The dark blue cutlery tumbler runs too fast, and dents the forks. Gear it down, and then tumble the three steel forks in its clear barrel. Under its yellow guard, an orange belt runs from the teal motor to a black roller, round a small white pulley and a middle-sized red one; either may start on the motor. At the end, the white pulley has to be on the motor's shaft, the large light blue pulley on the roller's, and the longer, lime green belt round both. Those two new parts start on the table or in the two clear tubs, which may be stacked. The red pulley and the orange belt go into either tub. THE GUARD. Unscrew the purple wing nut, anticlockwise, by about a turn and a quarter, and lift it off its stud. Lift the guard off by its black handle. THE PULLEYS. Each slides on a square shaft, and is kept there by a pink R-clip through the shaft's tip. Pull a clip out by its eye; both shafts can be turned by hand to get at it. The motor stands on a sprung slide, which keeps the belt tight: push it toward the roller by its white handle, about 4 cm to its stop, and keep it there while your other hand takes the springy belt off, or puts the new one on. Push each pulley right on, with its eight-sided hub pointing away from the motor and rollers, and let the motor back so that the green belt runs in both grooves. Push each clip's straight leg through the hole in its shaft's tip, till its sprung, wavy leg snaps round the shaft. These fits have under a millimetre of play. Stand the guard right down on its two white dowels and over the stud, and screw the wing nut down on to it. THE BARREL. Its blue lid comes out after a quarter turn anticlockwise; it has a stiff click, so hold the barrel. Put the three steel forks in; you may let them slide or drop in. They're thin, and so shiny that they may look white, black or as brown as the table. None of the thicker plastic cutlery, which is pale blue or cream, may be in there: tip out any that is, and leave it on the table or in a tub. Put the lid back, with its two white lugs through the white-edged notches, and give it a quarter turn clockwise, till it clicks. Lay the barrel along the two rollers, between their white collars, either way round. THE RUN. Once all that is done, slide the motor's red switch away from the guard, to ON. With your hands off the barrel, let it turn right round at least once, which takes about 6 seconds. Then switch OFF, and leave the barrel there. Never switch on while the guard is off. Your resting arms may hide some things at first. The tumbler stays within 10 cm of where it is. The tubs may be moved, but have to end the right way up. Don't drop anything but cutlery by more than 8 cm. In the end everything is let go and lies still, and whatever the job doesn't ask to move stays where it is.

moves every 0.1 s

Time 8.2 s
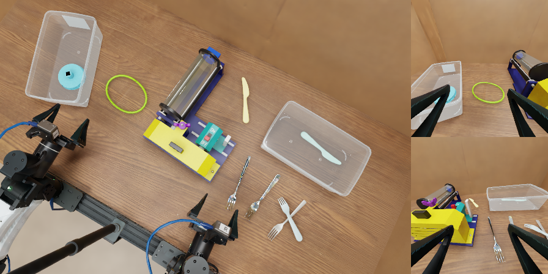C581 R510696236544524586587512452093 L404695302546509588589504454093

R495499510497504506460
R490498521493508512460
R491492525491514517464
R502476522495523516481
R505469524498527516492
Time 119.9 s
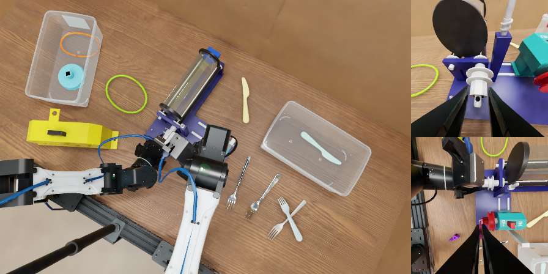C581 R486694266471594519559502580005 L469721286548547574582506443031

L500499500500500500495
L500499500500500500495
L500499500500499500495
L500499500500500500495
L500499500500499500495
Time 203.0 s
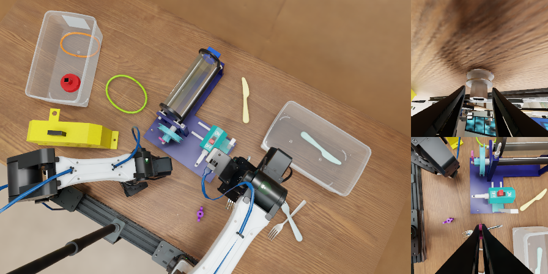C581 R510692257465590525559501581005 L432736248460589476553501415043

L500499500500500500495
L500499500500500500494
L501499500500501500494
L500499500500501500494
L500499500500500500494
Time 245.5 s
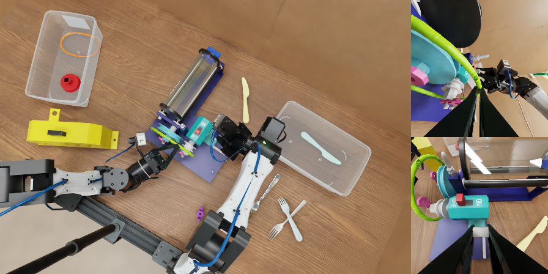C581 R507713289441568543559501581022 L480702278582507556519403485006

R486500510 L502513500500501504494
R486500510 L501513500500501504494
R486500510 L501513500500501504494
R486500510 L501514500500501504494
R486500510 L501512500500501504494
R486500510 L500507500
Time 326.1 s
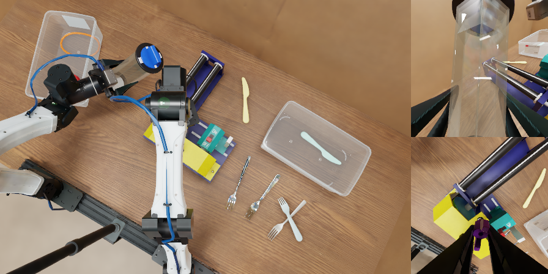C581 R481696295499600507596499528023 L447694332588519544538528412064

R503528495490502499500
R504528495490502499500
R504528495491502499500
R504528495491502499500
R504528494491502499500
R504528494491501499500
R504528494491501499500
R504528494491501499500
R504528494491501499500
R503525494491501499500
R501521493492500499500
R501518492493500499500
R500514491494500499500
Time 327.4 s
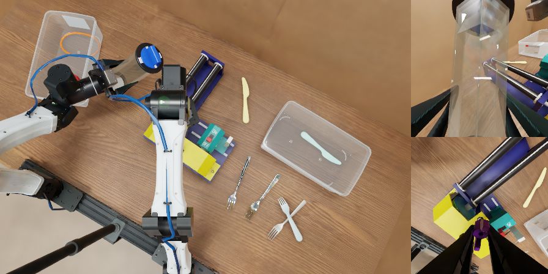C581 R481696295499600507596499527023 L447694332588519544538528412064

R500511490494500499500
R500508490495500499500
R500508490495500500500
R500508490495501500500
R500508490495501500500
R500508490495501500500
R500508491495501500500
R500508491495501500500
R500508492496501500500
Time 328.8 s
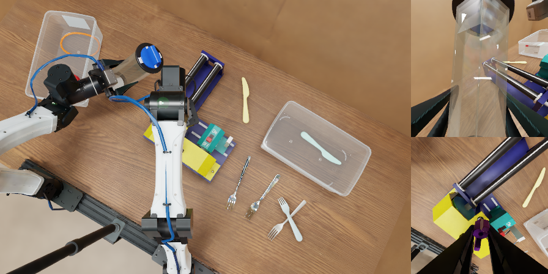C581 R481696294500600507596498527023 L447694332588519544538528412064

R500508493495500500500
R500504492496500500500
R500501491497500500500
R500497491498500500500
R500494490
R500494491
R500494496
R500493499
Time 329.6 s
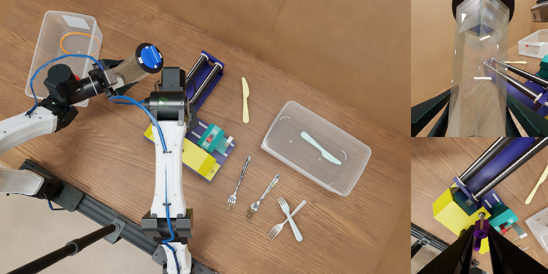C581 R481697292500600503596499527023 L447694332588519544538528412064

R500493499
R500493499
R500493499
R500493499
R500494499
R500494499
R500494499
R500495499
R500497500
hold
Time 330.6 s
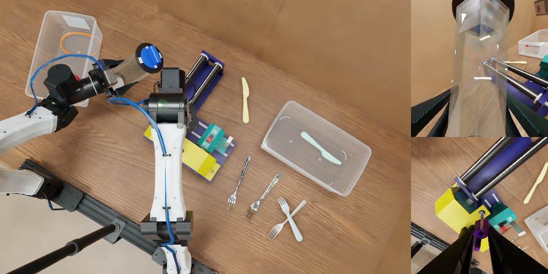C581 R481695291500600504596499527023 L447694332588519544538528412064

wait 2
R500501502501500500500
R500501503502500499500
R501501504
R501500504502500499500
R501499503
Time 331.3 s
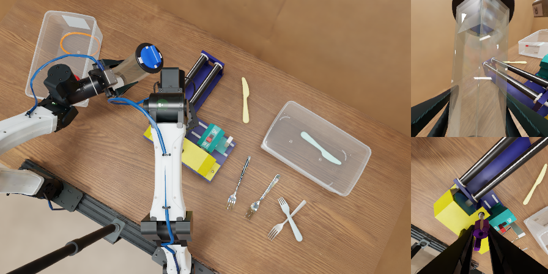C581 R481695292501600506596498527023 L447694332588519544538528412064

R501499503
hold
hold
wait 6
R500501500
R500504500499500500500
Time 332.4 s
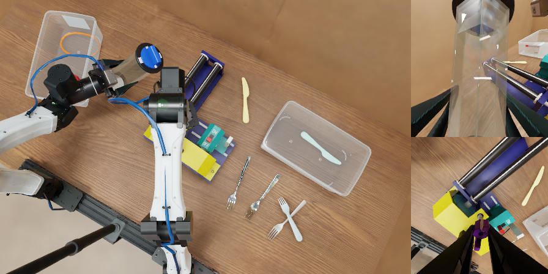C581 R481695293501600507596497527023 L447694332588519544538528412064

R500506499
R500508499497500500500
R500510500497500500500
R500511500497500500500
R502514500496501500500
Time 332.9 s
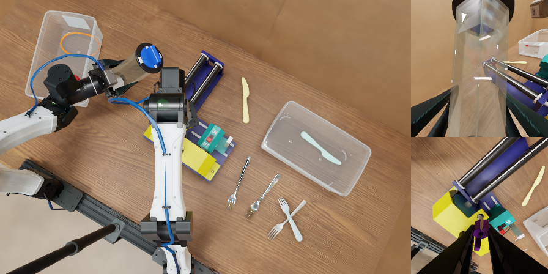C581 R481696293501600507596497527023 L447694332588519544538528412064

R503517500495501500500
R503516500495501500500
R503519500494501501500
R503522501493501501500
R503522501493501501500
R502525501492501501500
R503524501493501501500
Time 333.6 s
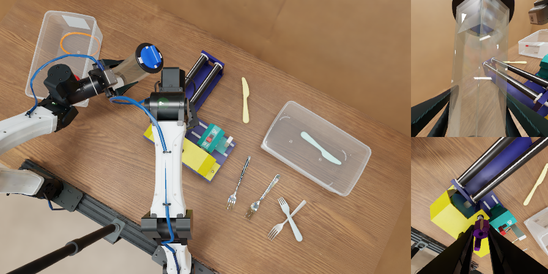C581 R481698293501600504596497527023 L447694332588519544538528412064

R502523502494501501500
R502520501494501501500
R502520501494501501500
R502520502494501501500
R502519502495501501500
R502518502495501501500
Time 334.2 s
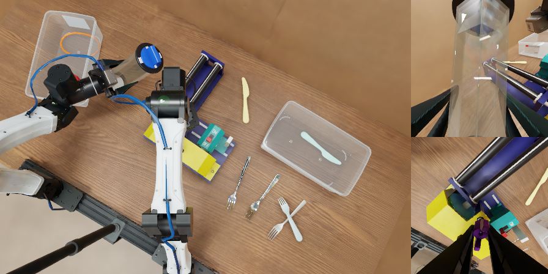C581 R481700293502600502596498527023 L447694332588519544538528412064

R501513501496501501500
R500511502497501501500
R500505503
R500502503
R500502503
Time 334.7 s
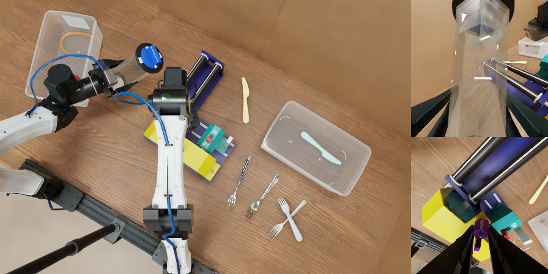C581 R482703292501600498596499527023 L447694332588519544538528412064

R500502502
R500502500
R500502500501522501500
R500502500501544501500
R500502500501561501500
R500502500501570501500
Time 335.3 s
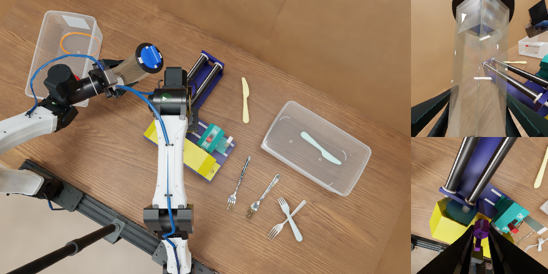C581 R482703292500600498599500487023 L447694332588519544538528412064

R500501500501573501500
R501501500501575501500
R501501500501576500500
R501501500501577500500
R501501500501578500500
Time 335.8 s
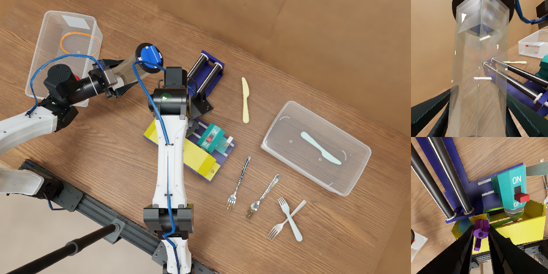C581 R483703293498600500550501413023 L447694332588519544538528412064

R501501500500578500500
R501500500500578500500
R501500500500577500500
R501500500500555499500
R501500499500534499500
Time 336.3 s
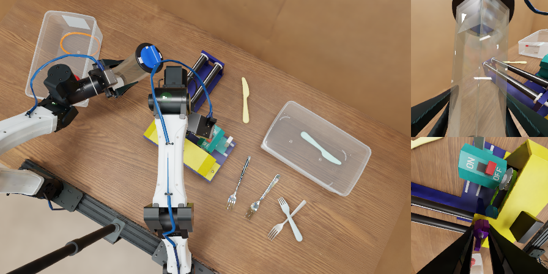C581 R483703292498600501467500405023 L447694332588519544538528412064

R501500499500517498500
R501500499500508498500
R501500499500504498500
hold
R502500499
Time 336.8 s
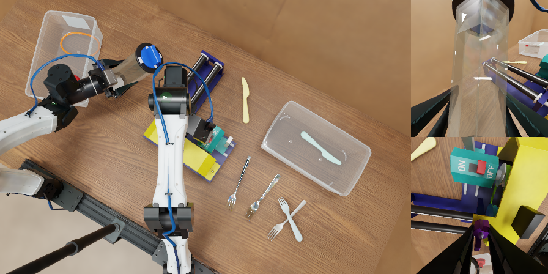C581 R483703292499600501456500410023 L447694332588519544538528412064

R502500499
R503500499
R503500499
R502500499
R502500499
R503500499
R502500499
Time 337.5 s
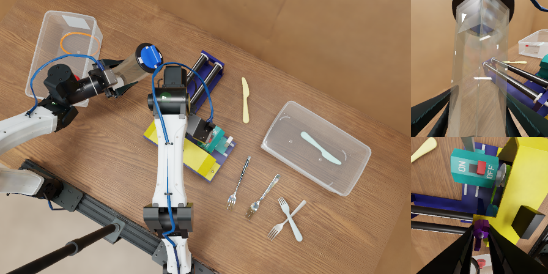C581 R483703292500600501456501410023 L447694332588519544538528412064

R501500499
hold
hold
R500500499500499500540
R500500499500499501540
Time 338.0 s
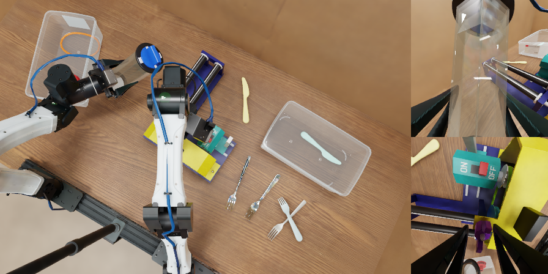C581 R484704293502600501457502410052 L447694332588519544538528412064

R499498497499499502524
R498497498500499502505
R498497499
R498497499
R498497499
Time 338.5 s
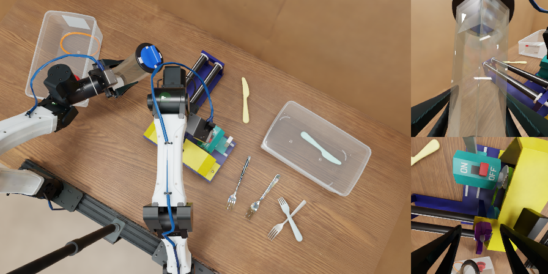C581 R484704292502600501458502409066 L447694332588519544538528412064

R498497499
R498496500
R499496499
R499496499500478500500
R500496499500455500500
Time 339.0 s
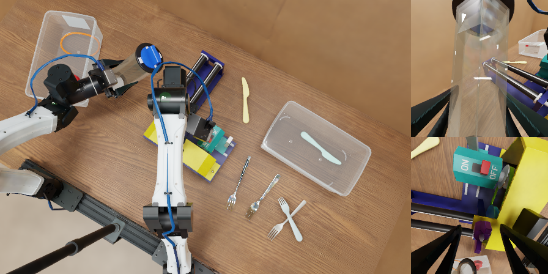C581 R483704292500600501467501406066 L447694332588519544538528412064

R500496500500437499500
R500496500501428499500
R500496500501424499500
R500495498500422498500
R500493500501421499500
